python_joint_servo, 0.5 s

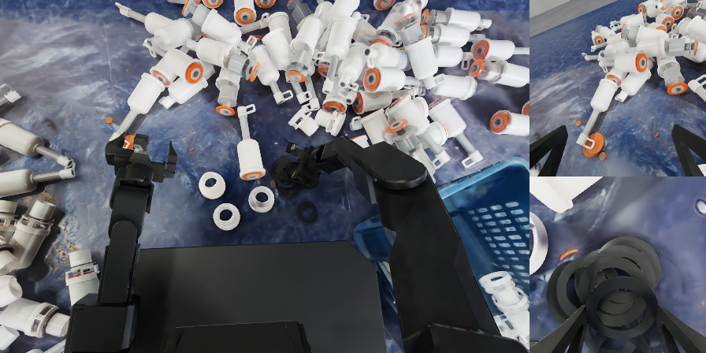R joints -47 16 109 -23 -57 42 3, 428 -173 26, 3 44 -90, 90 -40 -17, 63. L joints -5 -11 -5 104 -6 -2 -32, 435 224 286, 92 0 -39, -12 -95 -29, 99. Camera 162 -11 955, 26 -6 -96, -4 -100 5
right.servo_j([-0.819, 0.283, 1.903, -0.395, -0.998, 0.724, 0.050])
right.gripper.move(0.063)
left.servo_j([-0.088, -0.187, -0.093, 1.817, -0.110, -0.027, -0.553])
left.gripper.move(0.099)

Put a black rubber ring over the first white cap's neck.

right.servo_j([-0.872, 0.410, 1.873, -0.679, -1.047, 0.616, 0.179])
right.gripper.move(0.060)
